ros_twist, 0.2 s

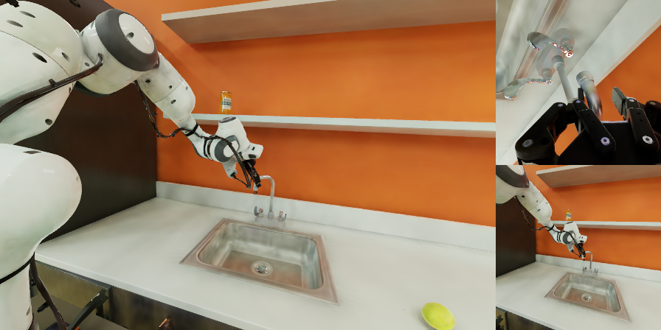R 755 -190 205, 53 -26 -81, 75 59 30, 45. Camera -91 -364 423, 96 25 -15, 26 -96 5

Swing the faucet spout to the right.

twist: {linear: {x: -0.001, y: 0.002, z: 0.000}, angular: {x: 0.00, y: 0.00, z: 0.00}}
gripper: {position: 0.044}
